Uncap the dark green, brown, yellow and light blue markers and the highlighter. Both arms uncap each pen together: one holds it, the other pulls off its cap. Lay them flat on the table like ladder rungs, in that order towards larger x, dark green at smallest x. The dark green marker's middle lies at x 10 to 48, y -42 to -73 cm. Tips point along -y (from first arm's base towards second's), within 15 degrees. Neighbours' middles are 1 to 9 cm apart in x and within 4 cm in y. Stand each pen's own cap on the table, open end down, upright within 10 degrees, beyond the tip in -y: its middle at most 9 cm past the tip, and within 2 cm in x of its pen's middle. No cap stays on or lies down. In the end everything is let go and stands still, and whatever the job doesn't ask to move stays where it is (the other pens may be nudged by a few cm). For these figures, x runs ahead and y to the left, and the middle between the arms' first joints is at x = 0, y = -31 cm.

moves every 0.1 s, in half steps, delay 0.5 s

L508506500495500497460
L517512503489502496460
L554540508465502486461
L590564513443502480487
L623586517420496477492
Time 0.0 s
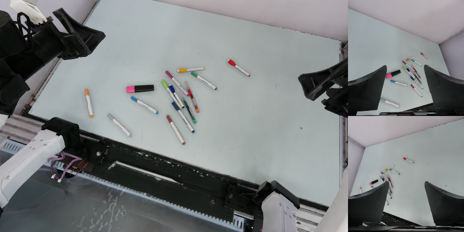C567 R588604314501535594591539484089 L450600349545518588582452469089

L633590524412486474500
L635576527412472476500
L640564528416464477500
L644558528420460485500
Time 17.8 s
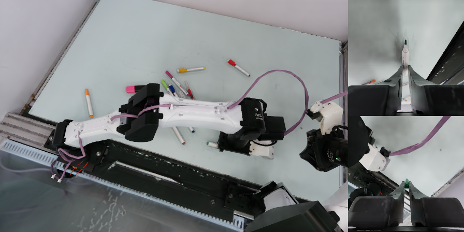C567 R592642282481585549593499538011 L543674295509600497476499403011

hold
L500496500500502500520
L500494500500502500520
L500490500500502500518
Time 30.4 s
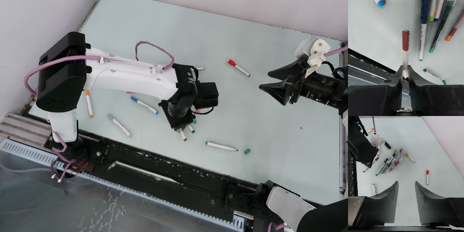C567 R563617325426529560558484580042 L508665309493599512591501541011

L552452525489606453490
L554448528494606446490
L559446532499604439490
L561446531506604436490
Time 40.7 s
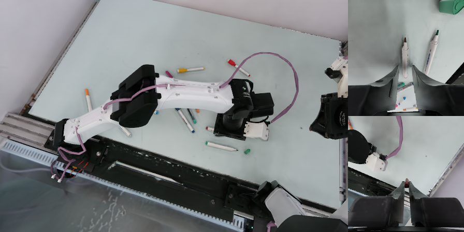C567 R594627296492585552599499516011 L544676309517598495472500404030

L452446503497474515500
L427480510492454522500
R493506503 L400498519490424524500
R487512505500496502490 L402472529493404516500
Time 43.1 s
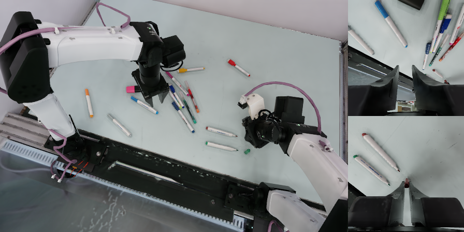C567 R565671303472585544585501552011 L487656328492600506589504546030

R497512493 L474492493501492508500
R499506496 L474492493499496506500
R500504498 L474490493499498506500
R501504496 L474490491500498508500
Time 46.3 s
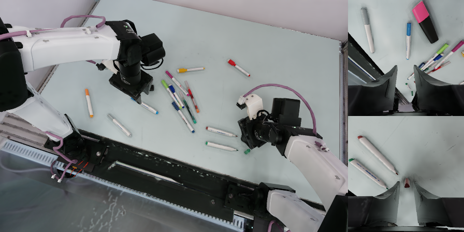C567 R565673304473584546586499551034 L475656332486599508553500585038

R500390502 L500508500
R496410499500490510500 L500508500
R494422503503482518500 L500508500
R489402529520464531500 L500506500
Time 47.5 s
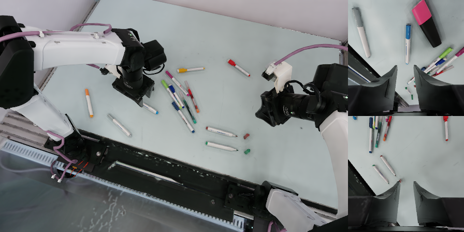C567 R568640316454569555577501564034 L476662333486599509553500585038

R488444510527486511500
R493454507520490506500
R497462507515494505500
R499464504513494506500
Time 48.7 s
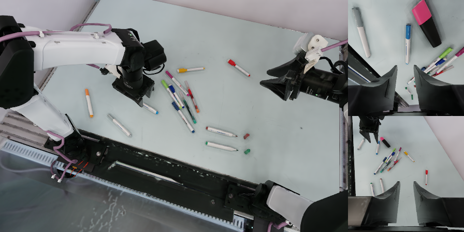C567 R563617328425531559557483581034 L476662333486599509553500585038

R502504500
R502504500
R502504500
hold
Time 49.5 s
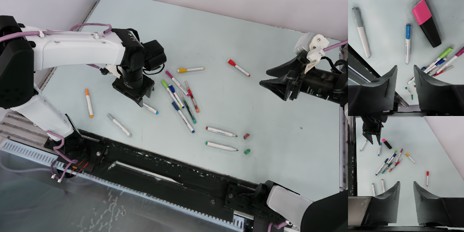C567 R562616327424529558556484581034 L476662333486599509553500585038

L511542502
L508552500
L511552502502502500500
L513538502
L513530504
L511526502
L506526501
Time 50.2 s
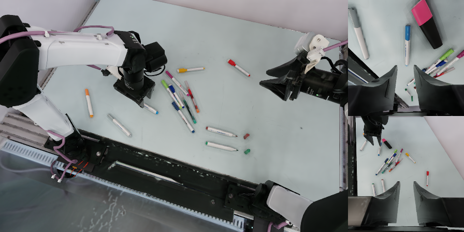C567 R562616327424530558556484581034 L476665333485599508553501585038

L504526499
L504524499
L504520499
L504518499
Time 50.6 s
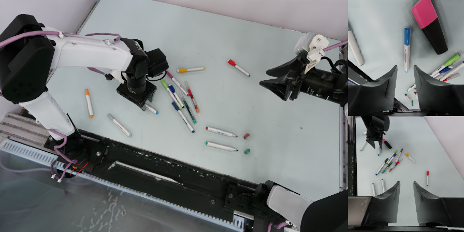C567 R562616327424530558556484581034 L477671333485599508553501585038

L502518498
L502514498
L499510496
L502506498
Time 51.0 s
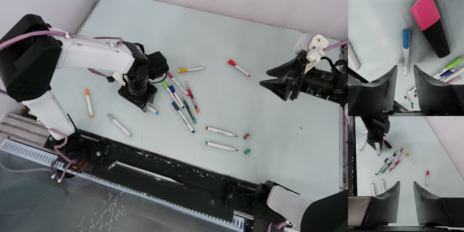C567 R563616327424530558556484581034 L477674333486599509553500585038

L502506498
L502506498
L502506498
L502506498
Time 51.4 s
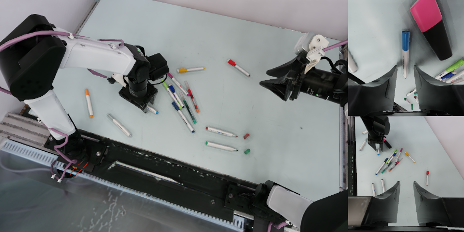C567 R563616327424530558556484581034 L477676333486599509553500585038

L502506498
R500500500500500500509 L502504498500500502461
R500500500500500500509 L502502498500500502461
R500500500500500500507 L499502496500500502474
L499502494498502502489
L497502494498502502489
L497502494498502502489
L499492494
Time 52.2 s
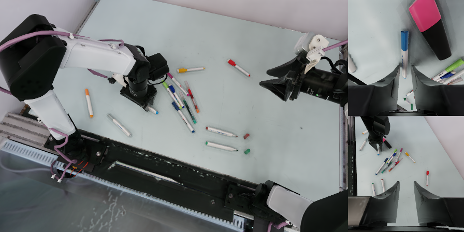C567 R563616327424530558556484581038 L478676334487599510553499585019

L499480494
L499446494
L500410498
L511396502499508496490
L517398505499514492490
L529424501491538487490
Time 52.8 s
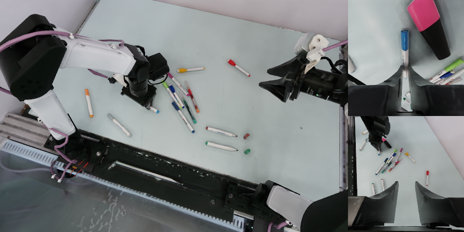C567 R563616327424530558556484581042 L478676334487599510553499585012

L538446497484560483490
L557454499481580473490
L570458503481594467490
L576460506485602464490
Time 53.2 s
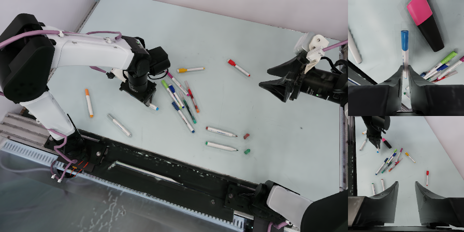C567 R563616327424530558556484581042 L479667334487599510554499584012

L580460505488606459490
L585456508495610454490
L588454512500610449490
L590452513506610446490
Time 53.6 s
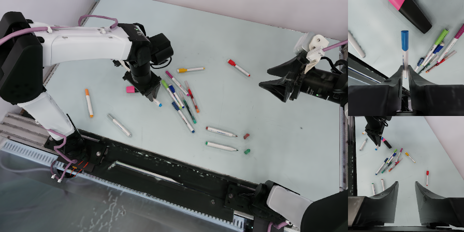C567 R563616327424530558556484581042 L484660335496600507573498568012

L592452515511610443490
L595450517517610440490
L595450517521612437490
L595448517526610434490
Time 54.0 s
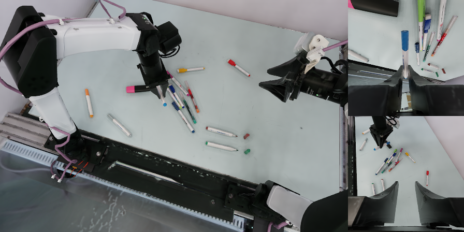C567 R563616327424530558556484581042 L493656335511599499595490528012

L597446516530610431490
L600444513535608428490
L604442511539608425490
L606442510544608422490
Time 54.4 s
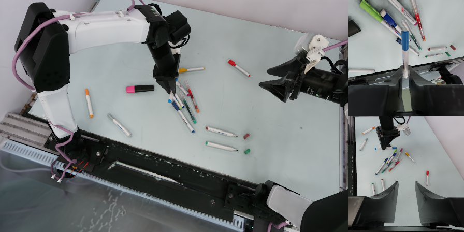C567 R563616327424530558556484581042 L503652337528596491594471480012

L606440510548606420490
L606438512551604417490
L606436512555602414490
L608432512558600411490
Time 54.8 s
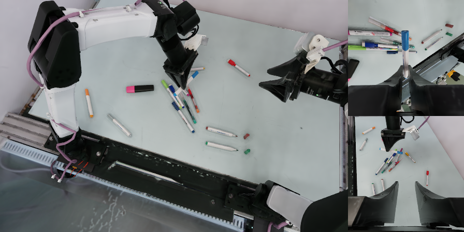C567 R563616327424530558556484581042 L513648340544588483565456438012

L608430510562598409490
R491502506 L605430508562592409490
R482506512 L601428507560586411490
R455514531 L584434504547568426490
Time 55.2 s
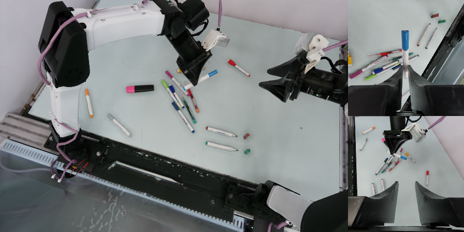C567 R563616327424530558556484581042 L522646341556579476523457413012

R429526546 L568438503535552438490
R425524553 L551444498522534453490
R438516559504506501500 L538448495513524463490
R467502549506510501500 L534452496507516470490
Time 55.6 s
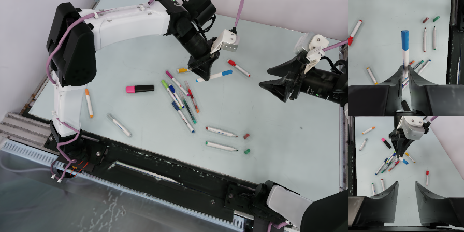C567 R563616328425530558556484581042 L534642343568566467469485406012

R485502538504512501500 L529456494503514475490
R496502523502510502500 L527456493502512477490
R499506515500506502500 L525458493502512477490
R495508507 L523462494502510479490
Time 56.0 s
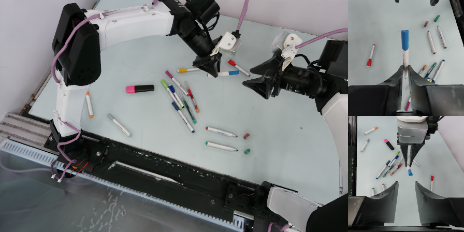C567 R552621332422531554553486584042 L540640345572558462449506414012

R495508505 L517470495501508485490
R494510503 L509480496500504492490
R494510501 L506486497
R496508501 L500498498
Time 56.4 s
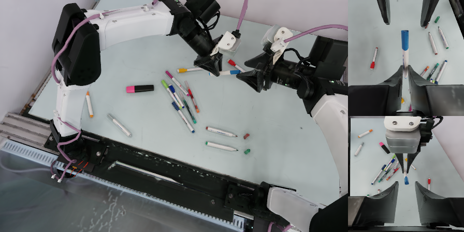C567 R550620337424530558556483581042 L541638345573556461447510416012

L498504498
L496504499
L496504499
L496504499
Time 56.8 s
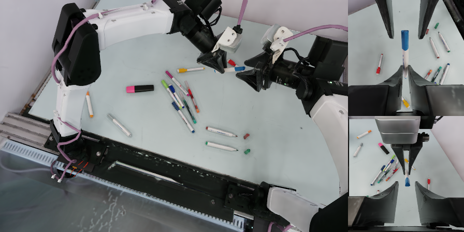C567 R550620337425529559557483580042 L544634345576551459445515418012

L496504501
L496504501
L496504501
L496504501
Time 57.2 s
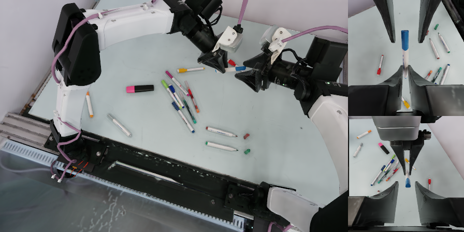C567 R549621338425529559557484580042 L544633344576550458444516418012

L496504501
L496504501
L496504501
L496504501
L496504501
L496504501
L496502499
L498502498
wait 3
R500500500498500500460
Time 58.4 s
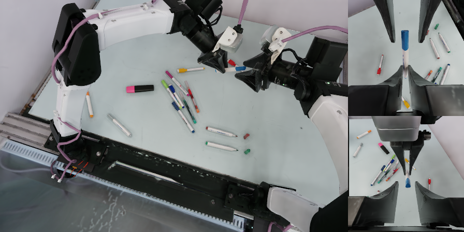C567 R549621338425529559557484580042 L544634344576550458445516418012

R500500500498500500460
R500500500498500500469
R500500498498500500489
R500498498498500500489
R500498498498500500489
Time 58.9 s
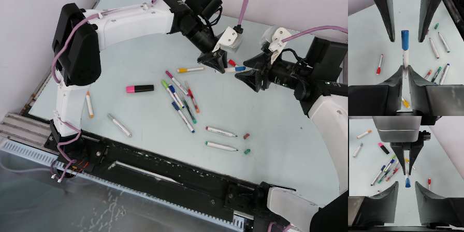C567 R549621338425529559557484580036 L544634344576551458445515418012

hold
hold
hold
L500496502
L495508507498500500490
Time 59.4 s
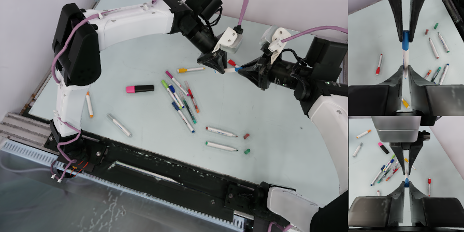C567 R549622338425530559557484580011 L544634344575551458445514418012

R500496500 L490518510496498503490
R502488500 L480538514493496507490
R506480497 L472556513490494512490
R511460494 L463570521489492516490
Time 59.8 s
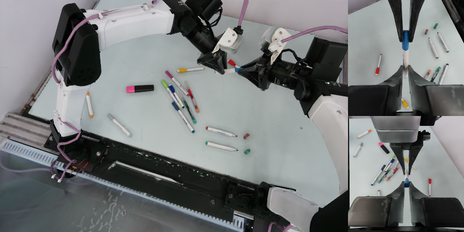C567 R549622337425530559557485580011 L544634344575551458445514418012

R517436493510500498490 L455582529488488523490
R523416494516498497490 L450588536489486527490
R529402492518500499490 L443600541490482531490
R520422486516498499490 L459580528492488524490
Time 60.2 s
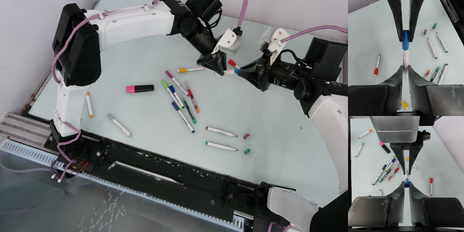C567 R549623336425531558557487581011 L543636343575550456444513418012

R510456480508498500490 L479552508495496515490
R528494476493510497490 L495538497499498515490
R551510478485522495490 L500534492499496518490
R589534477471544487490 L512546479508488541490
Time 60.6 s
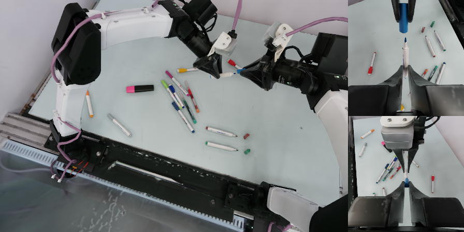C567 R551618336425533558558489581011 L539641345574551456446507416012

R618558476460562481490 L525554469518480562490
R638582474449574477490 L540562462533470579490
R647596470443580476490 L537566458545464587490
R652604467438584475490 L524574467557456587490
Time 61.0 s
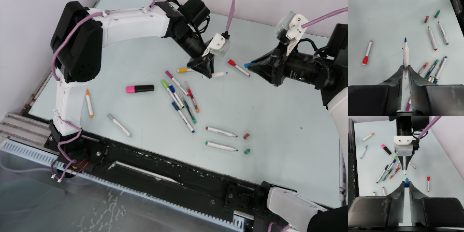C567 R554612334426533559559489580011 L536646348573555459449503414012

R656612466434586476490 L508578478565450585490
R649608468437580477490 L487586496560454570490
R640596467443576476490 L476586511551462553490
R608562477459556479490 L459588522536472538490
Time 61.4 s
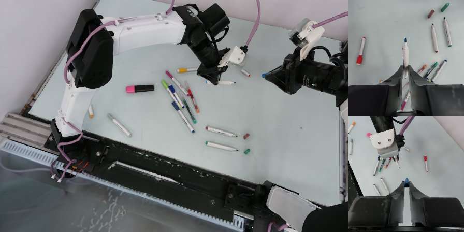C567 R569620330446549568578498563011 L543650341560574469454501411012

R581532485476542482490 L468582533523480522490
R552508494491526485490 L478574533515486513490
R536498499498518488490 L490570524509492506490
R527494503500512492490 L502544522508494500490
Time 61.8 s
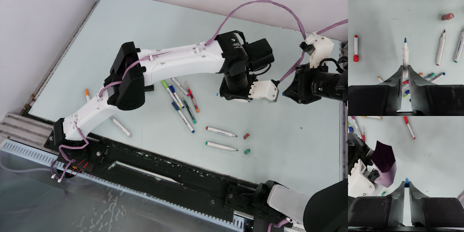C567 R589636326476575562595505530011 L551659332536593500465513407012

R523494504503508493490 L506534521508496499490
R519494504503508495490 L504524520506496501490
R519496504503506495490 L501522518506496501490
R517496505503506495490 L499520516504496501490
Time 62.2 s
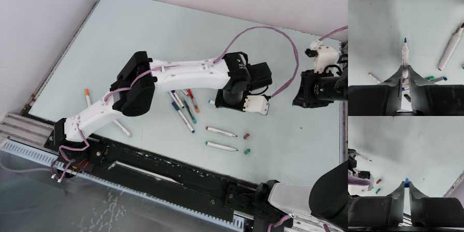C567 R598643323491585552599502513011 L546670332523597510470517406012

R513494506503504495490 L499520515505496503490
R510494508 L496520513
R506494509 L496518511
R503496507 L497510507
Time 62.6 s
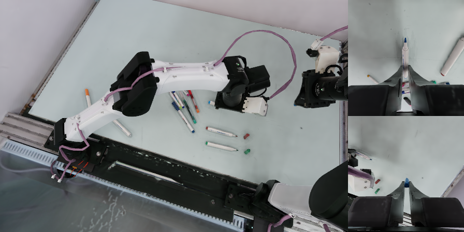C567 R599643322493585552599501511011 L547672333524596512471519406012

R501498504 L503498504
L502494502
L502494502
L504494501
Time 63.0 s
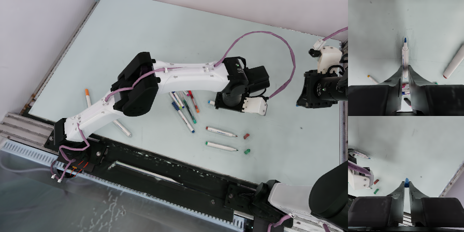C567 R600643322496585552600500508011 L547674334523596514472520406012

L504494499
L504494497
L502496498
hold
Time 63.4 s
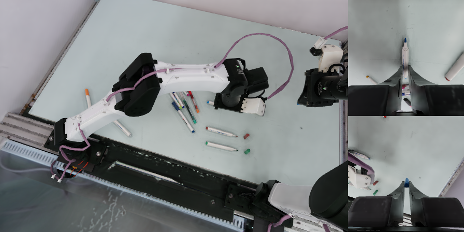C567 R601642323497585553600499508011 L546675335522597514473520406012

L500498498
hold
L497500496
L497500496
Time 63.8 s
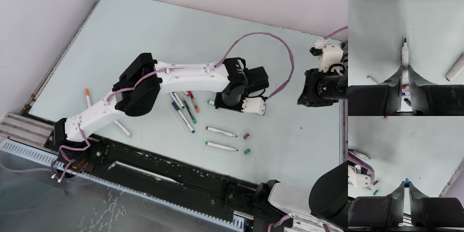C567 R601642323497585553600499508011 L547675335522596515473521406012

L497500496
L496500499
L498500498
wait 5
L500496500500500498520
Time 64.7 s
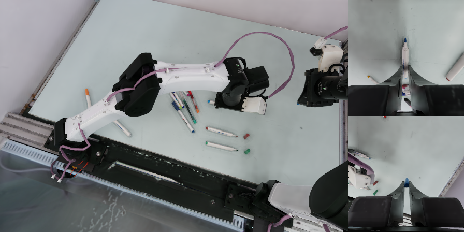C567 R601642323497585553600499508011 L547675335523596515473521406012

L500490500500500498520
L500486500500500498518
L500480500
L500472500
L500464500
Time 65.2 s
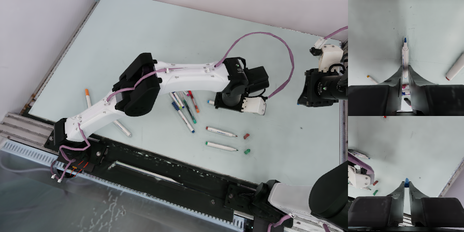C567 R601642323497585553600499508011 L546675335522596515473521406012

L500432500
L498404498
L496386499
L491386498
